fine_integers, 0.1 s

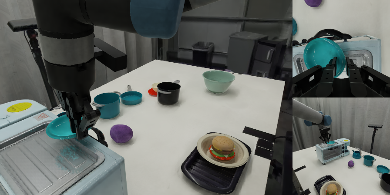R 621 277 257, 18 -5 -98, -94 29 -19, 17. Camera 334 492 491, 45 -76 -46, -87 -50 -3
62100,27679,25665,-17972,24272,-2275,1744

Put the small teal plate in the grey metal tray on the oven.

63476,33295,24244,-19408,23029,-2262,584
